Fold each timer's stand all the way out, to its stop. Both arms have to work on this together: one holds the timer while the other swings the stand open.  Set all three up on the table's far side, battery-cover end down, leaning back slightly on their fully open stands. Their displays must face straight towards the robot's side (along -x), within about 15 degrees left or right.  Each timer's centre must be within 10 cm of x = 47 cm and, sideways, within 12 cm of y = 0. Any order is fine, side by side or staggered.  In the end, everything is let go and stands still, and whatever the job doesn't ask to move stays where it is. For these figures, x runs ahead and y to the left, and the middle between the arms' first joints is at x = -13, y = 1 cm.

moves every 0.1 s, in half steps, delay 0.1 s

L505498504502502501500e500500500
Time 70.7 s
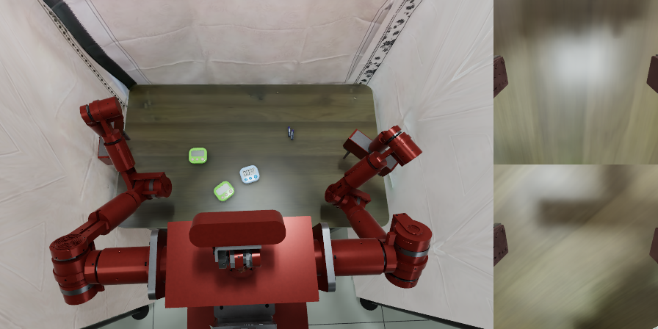C572 R598782338501600502575501434094e572758305 L390780350499600501496499600094e416749309

L516496518504506501500e500500500
L537490536508514499500e500500500
L561486548513522500500e502500501
L583482553514526499500e503502500
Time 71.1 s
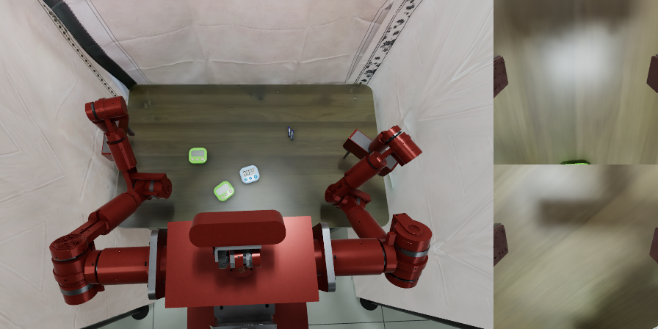C572 R598782338501600502575501434094e572758305 L397777357498600507505493600094e416749309

L605482548515532497500e504500501
L627484538514538496500e504500501
L647488520509540495500e506500502
L659494497505542494500e509498502
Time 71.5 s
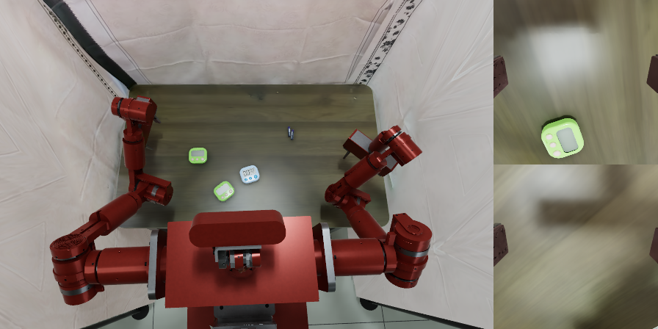C572 R598782338501600502575501434094e572758305 L424773365504599517530483594094e417749310

L665502468501544493500e510500500
L658512438495544496500e510500500
L645520415491544498500e511500499
L627526397487542500500e511500499
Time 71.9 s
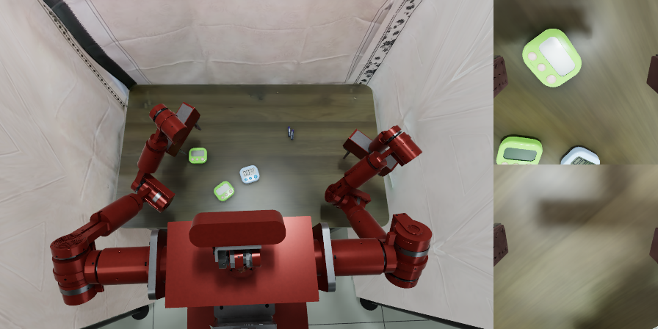C572 R598782338501600502575501434094e572758305 L457775354512599512557484580094e420748310

L603532385485536503500e513500497
L579534383483532504500e511502496
L554532391484528507500e510500498
L535526407486522507500e507500498
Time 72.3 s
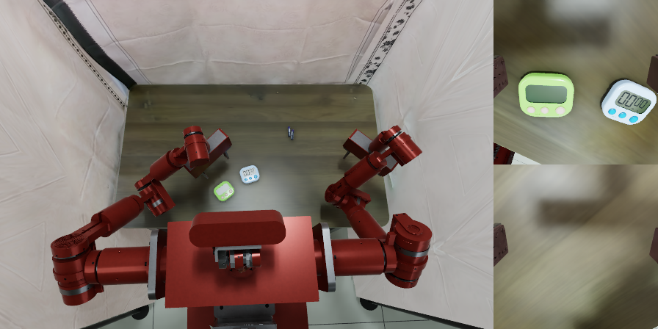C572 R598782338501600502575501434094e572758305 L475781330509600498575495566094e422748310

L520520429491516505500e505502497
L510514456492508504500e503502497
L504506483e501500498
L501502496
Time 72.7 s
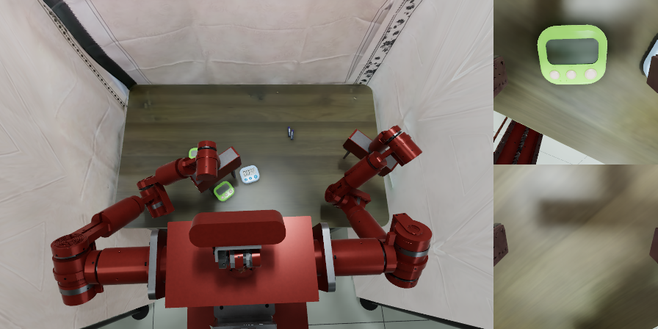C572 R598782338501600502575501434094e572758305 L477784320505600492580500560094e423748310

hold
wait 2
L502512494500500500494
L504524493500500500494
L502526494
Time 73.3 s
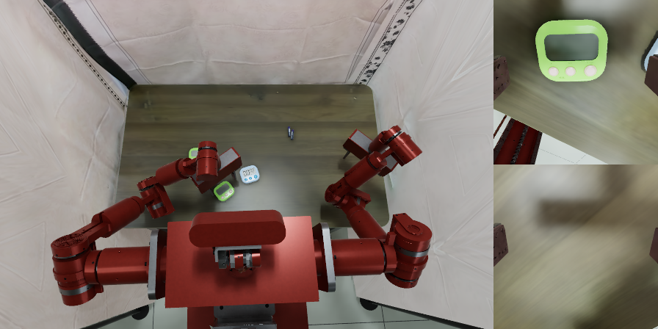C572 R598782338501600502575501434094e572758305 L478786320506599492580500560089e423749309

L501524493500498500500
L501522493
L502522494
L502520494
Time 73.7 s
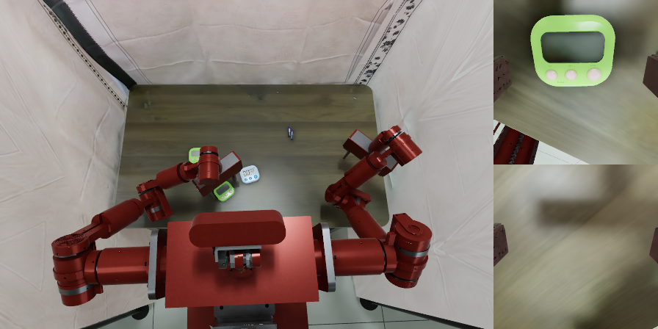C572 R598782338501600502575501434094e572758305 L479791318506599492579500561089e421751307

L501516496500498500500
L500514497
L500514497e503514484
L500512500e506514484
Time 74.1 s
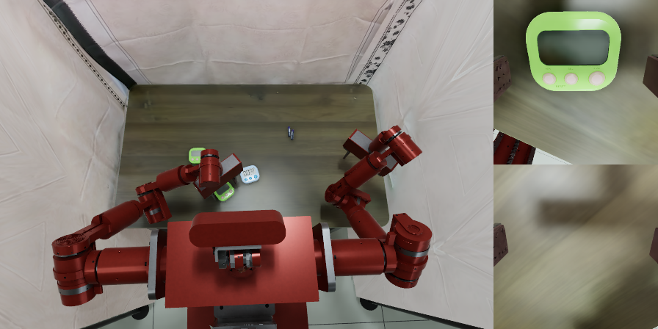C572 R598782338501600502575501434094e572758305 L478794318506600492579500562089e421753306

L500512500
L500510500
L500510497
L501508498
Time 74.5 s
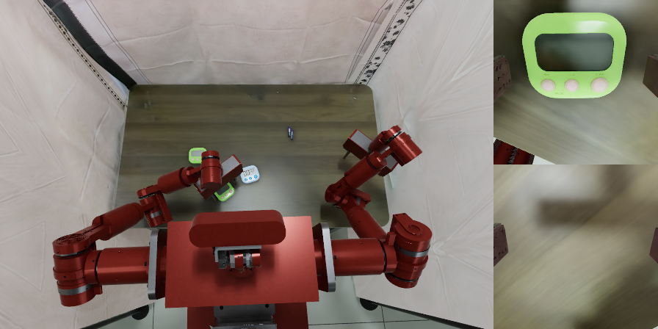C572 R598782338501600502575501434094e572758305 L479796318506599492579500562089e421755304

L500508500
L500508500e504510485
L500506500e507512485
L500506497
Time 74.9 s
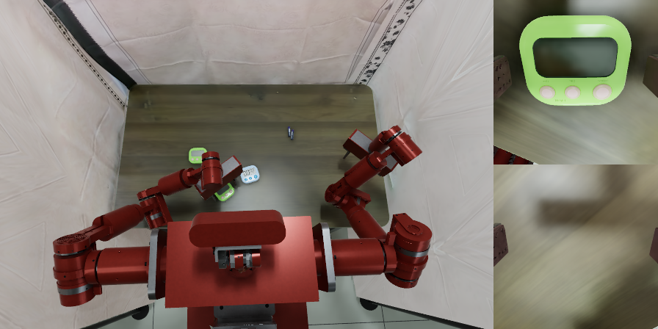C572 R598782338501600502575501434094e572758305 L479798318506600492579500561089e421756302

L498506499
L500506500
L500504500
L500504500
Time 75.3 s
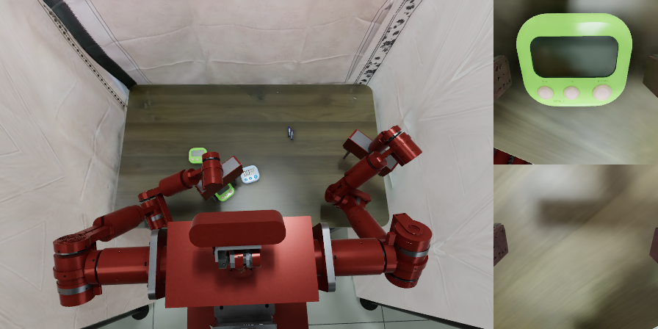C572 R598782338501600502575501434094e572758305 L479799318506599492579500562089e422757301

L500506500
L500506500e505508488
L500506500e506508487
L500506497
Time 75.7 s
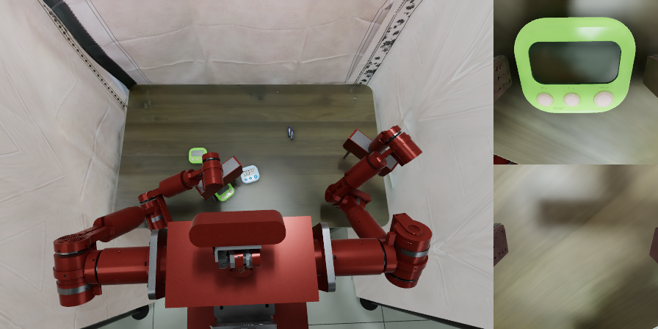C572 R598782338501600502575501434094e572758305 L479800318506600492579500561089e422758300

L500504497
L500504500
L500502500500500500465
L500500500500500500465
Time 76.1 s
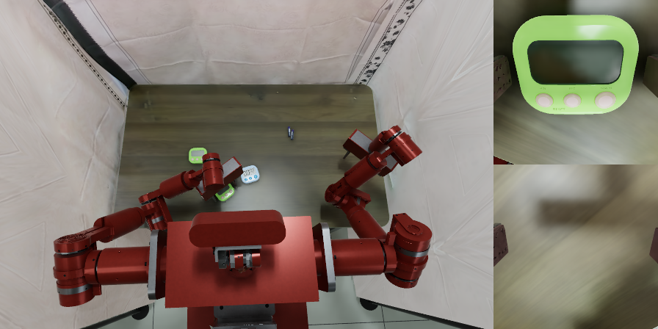C572 R598782338501600502575501434094e572758305 L479801318506600492579500562073e422758300

L500500500500500500480
L500500500500500500486
L500500500500500500486
L500500500500500500486
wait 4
R489496504503496505460 L502494504501502498490
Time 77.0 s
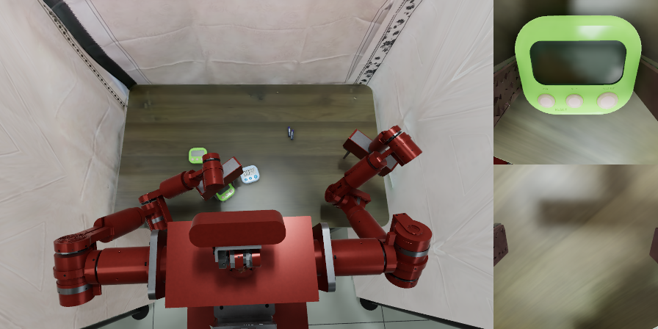C572 R598782338501600502575501434094e571758305 L479801318506600492579500562068e422758300

R478492508506490508460 L502486507503506497490
R474490510508490509460 L502482510504506495490
R474490510507490511478 L502482510502506494490
R475492508505490509489 L502486510501506496490
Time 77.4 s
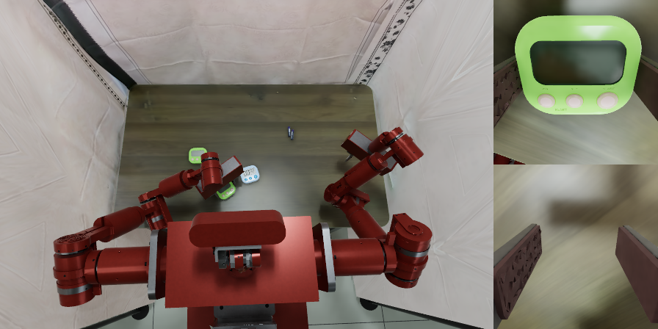C572 R594781339495600506579508439042e571757305 L480797319509599494581496558068e422757301

R477492509506490508500 L504490508504508495490
R475492508508490509500 L503492505505512494490
R474490510508490509500 L503492505505514494490
R474490510508488509500 L502492507505514494490
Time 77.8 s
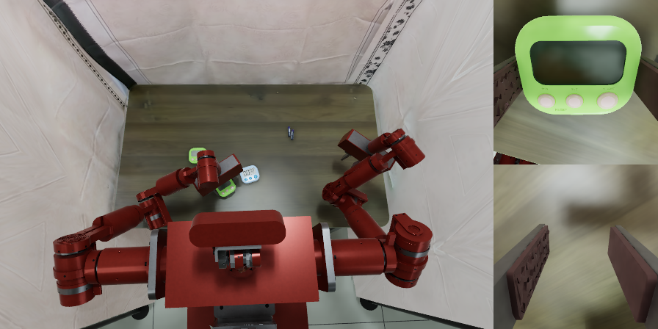C572 R588779341488599511582516446038e569756306 L480795321513599496585492552068e420757302

R475492508508490506500 L502492507505512494490
R475492508508490506500 L503492505505512494490
R474490510508488506500 L503492505506512492490e495506493
R474490510509488508500 L502492507506512492490e495508493
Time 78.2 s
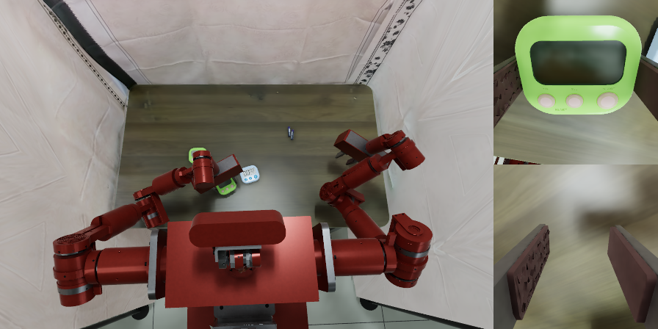C572 R583777343482597515586523454038e567755306 L481793322517598499589485542068e417757303

R474490510509488508500 L505492507505512494490
R477492509506490508500 L504492508505512494490
R477490509508490506500 L504492508505512494490
R474490510509488505500 L504492508505512494490
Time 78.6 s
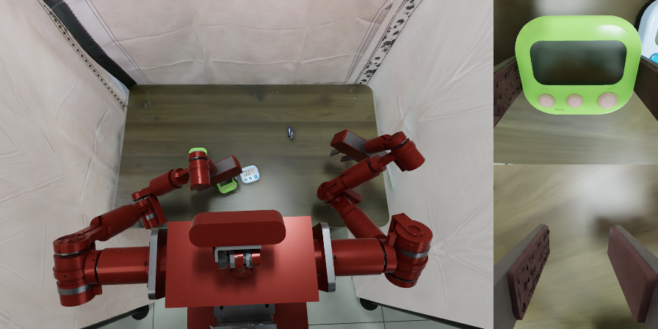C572 R578775345475595519587531462038e565754306 L481792323522598501592480533068e416757303

R474490510508488506500e505506497 L504492508506514492490
R474490510509488508500e508508496 L504490508506514492490e494506495
R478492508509490505500 L504492508505512494490e499506492
R477492509509490505500 L505492507505512494490
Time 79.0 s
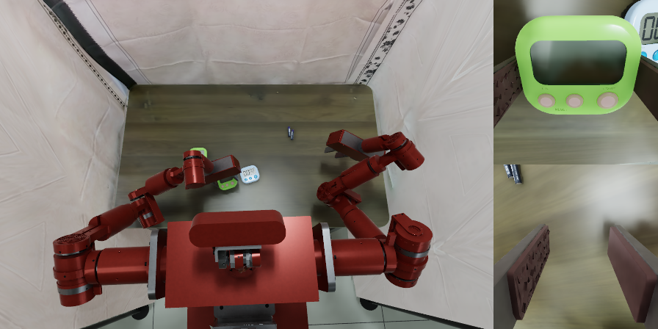C572 R572773347469592523589537472038e564754305 L482790325526596502594474523068e413758303

R474490510509488505500 L504492508505512494490
R474490510509486505500e508506496 L504492508506512492490
R474490510511488506500e514510496 L504490508506512492490
R481492507509490505500 L504492508505512494490
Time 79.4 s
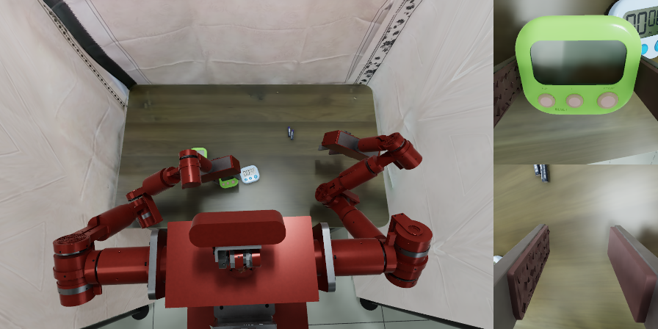C572 R567771349463589526589542483038e563755304 L483788327532595504594468513068e411758303

R478492508507488504500 L504492511507512495490
R475490508509488505500 L504490511508512494490e499504494
R474490510511488506500e512510495 L504490511506512492490e498506493
R474490510509488505500e518514494 L504492508505512494490
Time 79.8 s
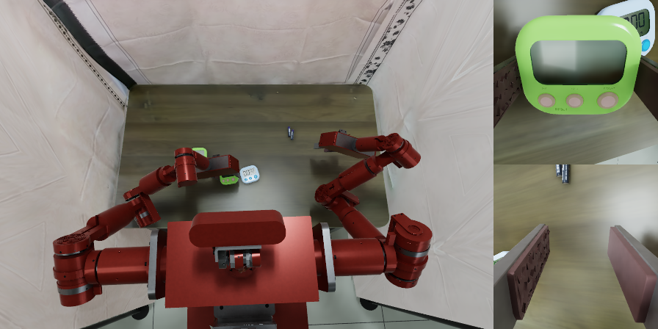C572 R561768351457585529588547494038e564755304 L484787329537593505593463503068e409758303

R481494507507488504500 L504492508505512494490
R480492509509488505500 L505492509505512494490
R475490508510488503500 L505490509508512494490
R474490510510488503500e516512493 L504490511508512494490
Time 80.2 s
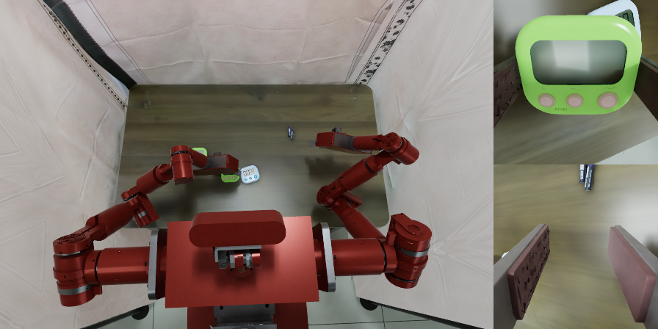C572 R557767353452583530587549504038e565757303 L485785331542591506591459492068e407758304

R474490510511488506500e524516494 L504490511506514492490
R482494506507490504500 L504492508505512494490e498504496
R481492507509490502500 L504492511507510495490e499506494
R477490509510488503500 L504492511508512494490
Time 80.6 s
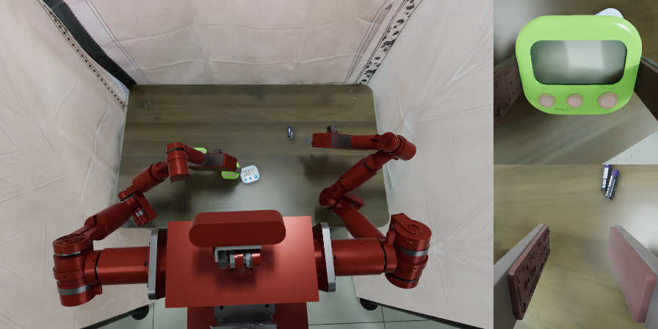C572 R552765355448579532585551514038e568759302 L485783333546589506588456482068e405758304

R474490510512486505500e522514495 L505490512508512491490
R474490510512486505500e531516494 L504490511506512492490
R482494506507490504500 L504492508507510495490
R482492506507490504500 L504492511507510495490
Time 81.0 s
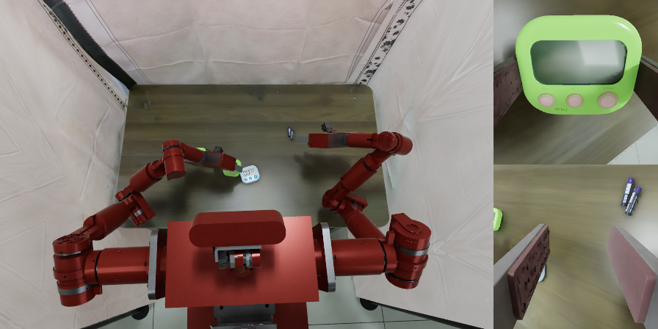C572 R547763356442575533581552526038e570760301 L487781335551586506583452472068e403758304

R477490509510488503500e517508496 L505490512508512494490
R474490510512488505500e522512495 L504490514509514492490
R477492509512488505500 L504490514508514491490
R482494506507490504500 L504492508505508494490
